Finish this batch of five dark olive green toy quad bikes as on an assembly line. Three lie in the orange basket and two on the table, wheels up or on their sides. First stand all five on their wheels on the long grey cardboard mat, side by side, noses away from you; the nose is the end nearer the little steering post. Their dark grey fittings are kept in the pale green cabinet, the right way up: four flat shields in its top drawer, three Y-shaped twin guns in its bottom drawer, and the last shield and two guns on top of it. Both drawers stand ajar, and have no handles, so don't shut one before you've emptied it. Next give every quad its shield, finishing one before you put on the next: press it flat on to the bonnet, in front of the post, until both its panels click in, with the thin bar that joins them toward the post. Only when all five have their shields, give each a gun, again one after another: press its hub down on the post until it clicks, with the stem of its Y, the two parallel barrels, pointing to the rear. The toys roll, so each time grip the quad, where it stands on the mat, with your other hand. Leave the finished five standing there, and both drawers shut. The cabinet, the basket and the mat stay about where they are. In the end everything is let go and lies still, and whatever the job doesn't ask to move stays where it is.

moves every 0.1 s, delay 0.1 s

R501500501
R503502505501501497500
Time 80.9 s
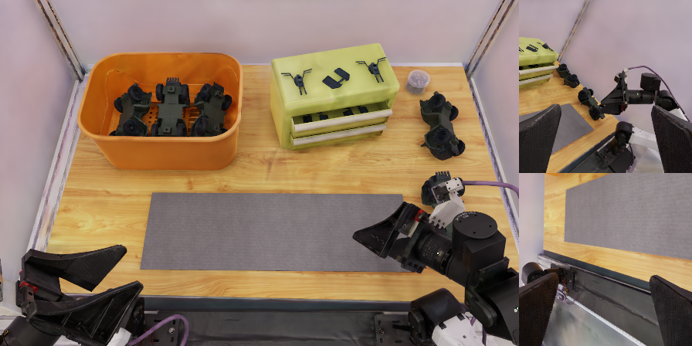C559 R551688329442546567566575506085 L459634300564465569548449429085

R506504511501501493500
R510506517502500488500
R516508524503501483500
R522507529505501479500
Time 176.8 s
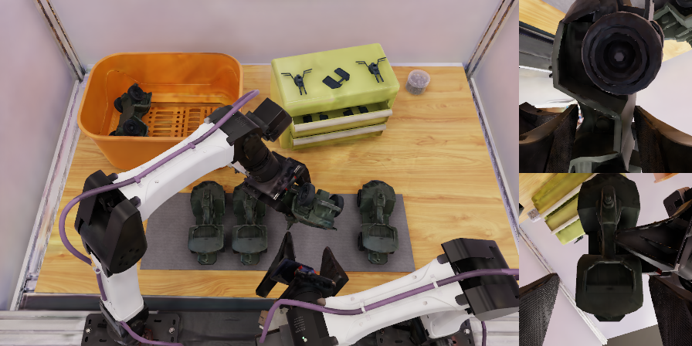C559 R522693329490543590414450514084 L523696349545589489562478575052

R498487503506498496500 L500502502
R499488502506499497500 L501501502
R500488502506499497500 L501501502
R500488502506499498500 L502501502
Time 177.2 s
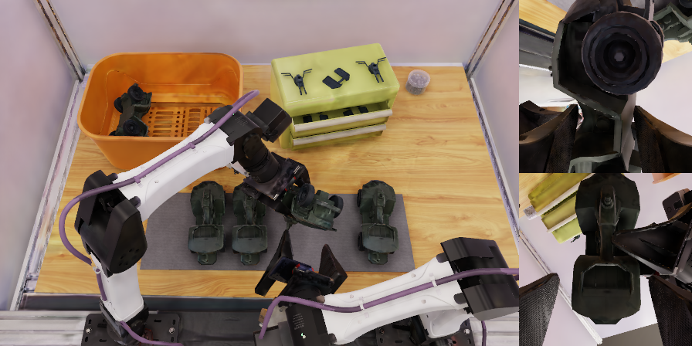C559 R522693329490543590413452513084 L523696349545589488562479576051

R500488502505499498500 L501502502
R501490502504499499500 L501503502
R501493501 L500504502
R502497500 L500505501
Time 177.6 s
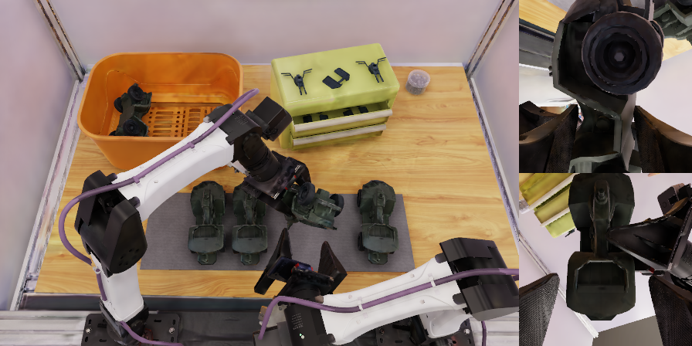C559 R521690330489539592413452510084 L523695350545589489562478575051

R502499500 L500505501
L500503500
L500502500
hold
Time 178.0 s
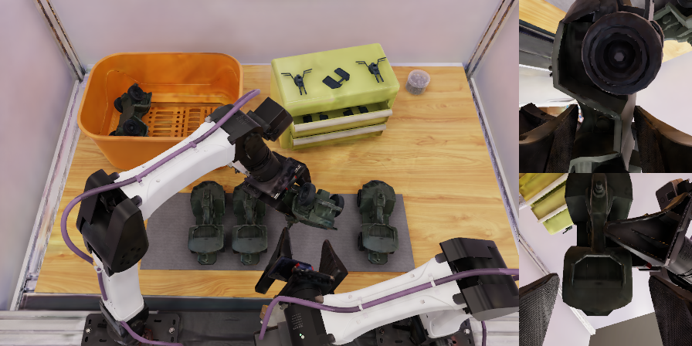C559 R522690330490538592412453510084 L523696350544589488562479576051

hold
R503499503498501501500
R504497506497502502500
R505497507496502502500
R506498507496502503500
R505500506496502503500
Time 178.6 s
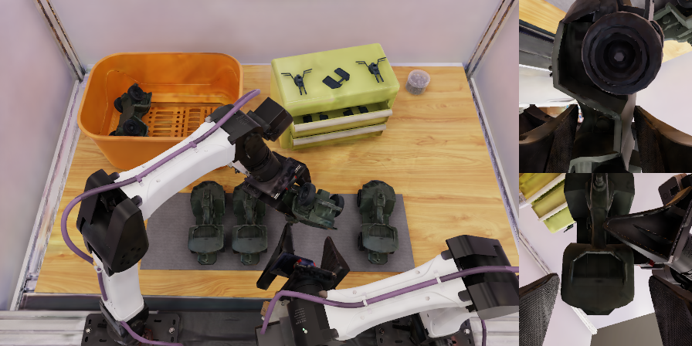C559 R523688332491538592413452511084 L523696350544589488562479576051

R505502505496502503500
R505503506496502502500
R504505504496502502500
R502506502497501501500
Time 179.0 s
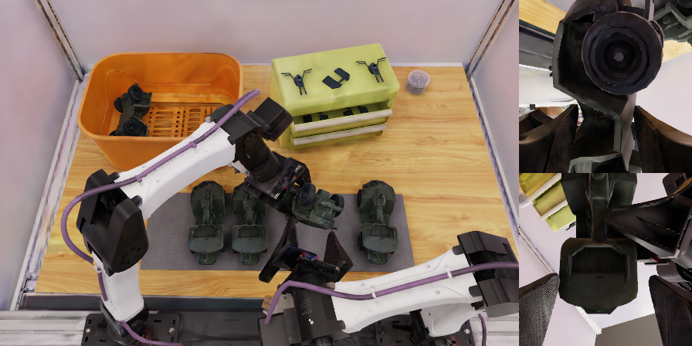C559 R524686334492539592414450513084 L523696350545589488562479576051

R501508500497501501500
R501508500497501500500
R501508500497500500500
R501508500497500500500
R501508500497500500500
R501507500
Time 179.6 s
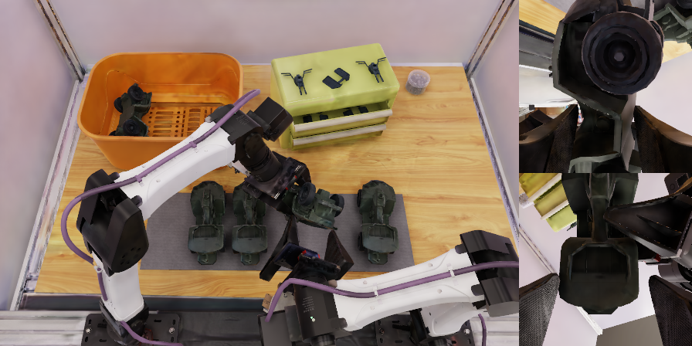C559 R525687334492539592414451513084 L523696350544589489562479576051

R501504500
R501502499
hold
hold
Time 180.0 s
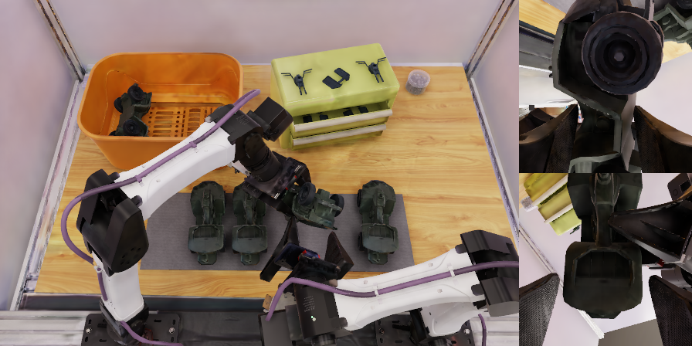C559 R525688334492541591414451515084 L523696350544589489562479576051

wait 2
R499499503
R497498507500498500500
R498497510
R499497511
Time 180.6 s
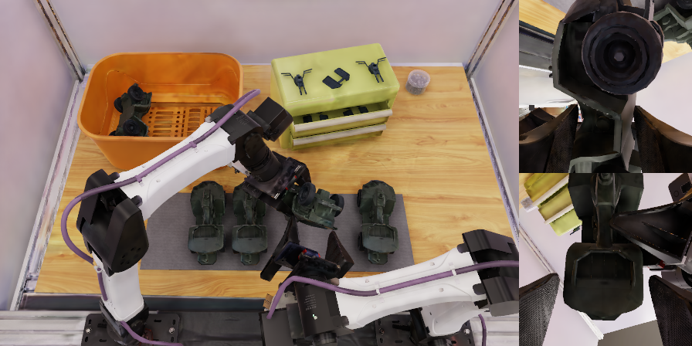C559 R525688335492541591414451514084 L523696350544589489562479576051

R498497508
R499499506
R500499505501500500500
R503499506
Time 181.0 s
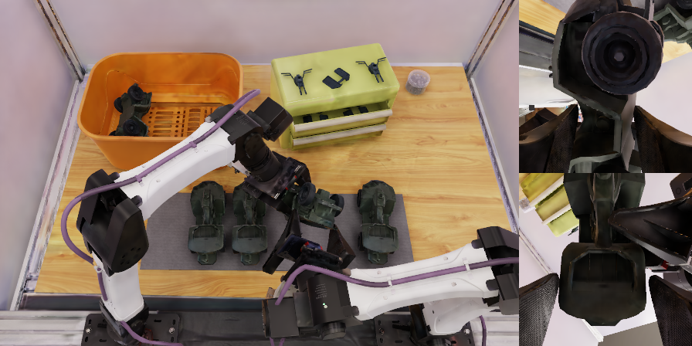C559 R526687337491541591414451514084 L523696350544589489562479576051

R503498506
R502499505
R500498503
R498499501
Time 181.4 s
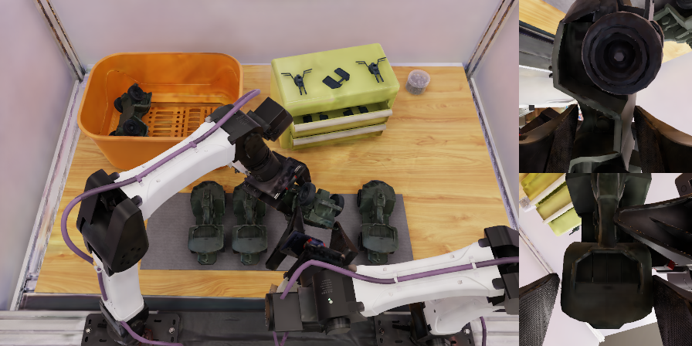C559 R527687339491541591414450514084 L523696350544589489562479576051

R498499501
R498499501
hold
hold
hold
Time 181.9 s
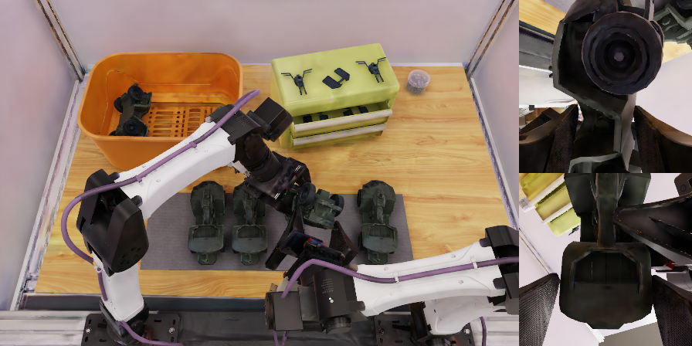C559 R527687339491541591414450514084 L523696350544589489562479576051

R499500500500501500478
R499500500500501500478
R500500500500501500484
R500500500500501500485
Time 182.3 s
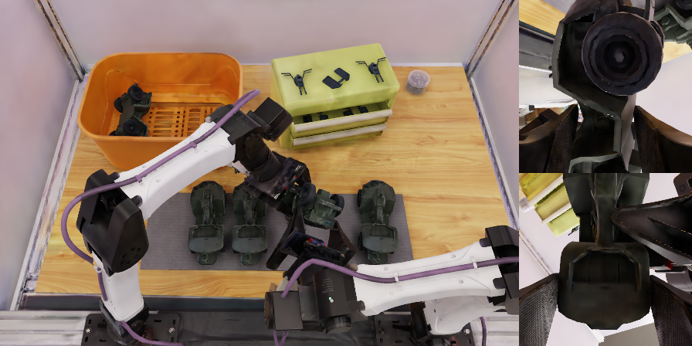C559 R527687339491541591414450514079 L523697350544589489562479576051

R500500500500501500485
hold
hold
hold
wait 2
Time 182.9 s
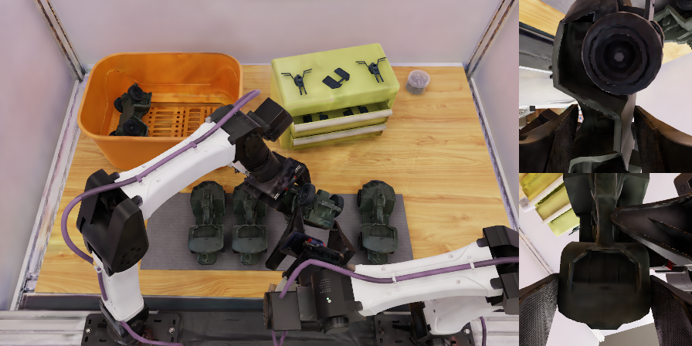C559 R527687339491541591414450514079 L523697350544589489562479576051

hold
L500499500500500499524
L500499500500500499524
L500499500500500499523
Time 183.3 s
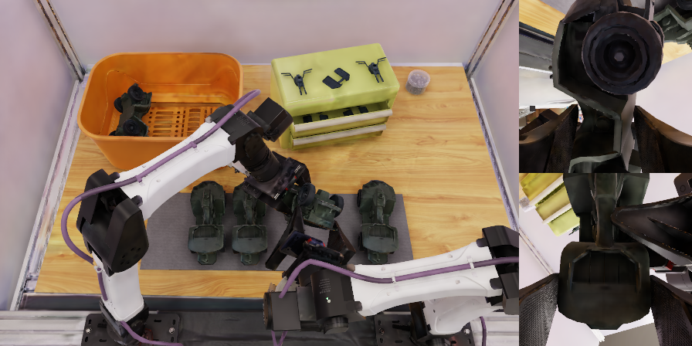C559 R527687339492542591415450515079 L523697350544589489562479575072

R499498500
R499498500
R499498500
R499498500
